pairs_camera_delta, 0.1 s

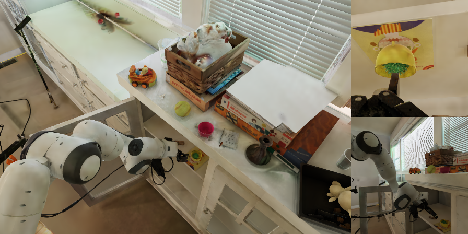R 38 168 1166, 58 14 80, -56 -65 52, 78. Camera 1081, 0 -63 -77

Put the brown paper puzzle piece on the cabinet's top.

position x=-35 y=-25 z=+14 rotation rx=-0.2 ry=+6.0 rz=+6.0 grip=-14
